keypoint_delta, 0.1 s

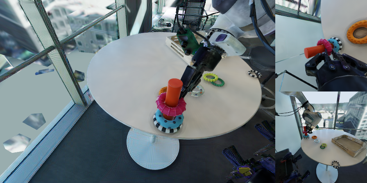R 139 325 301, -55 68 -49, 50 73 46, 27. Camera 438, 0 71 70, 100 0 0

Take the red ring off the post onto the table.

R506409498515523514488483489
